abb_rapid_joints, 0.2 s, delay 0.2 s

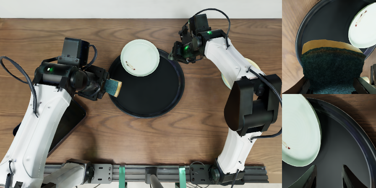R joints 11 122 97 -44 -22 19, 471 -98 99, 25 42 -88, -1 -90 -43, 28. L joints -8 80 73 -63 14 -81, 300 167 206, 29 -28 -92, 89 -29 37, 40. Camera 64 36 787, 33 1 -94, 1 -100 0
T_ROB_R: MoveAbsJ [10.5,121.8,97.1,-44.5,-21.7,18.7], vmax, fine, tool0;
T_ROB_R: g_MoveTo 28.4;
T_ROB_L: MoveAbsJ [-8.2,80.2,73.1,-63.0,14.1,-80.6], vmax, fine, tool0;
T_ROB_L: g_MoveTo 40.2;

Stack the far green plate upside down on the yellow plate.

T_ROB_R: MoveAbsJ [11.2,125.7,98.3,-41.6,-25.8,23.9], vmax, fine, tool0;
T_ROB_R: g_MoveTo 27.7;
T_ROB_L: g_MoveTo 29.4;
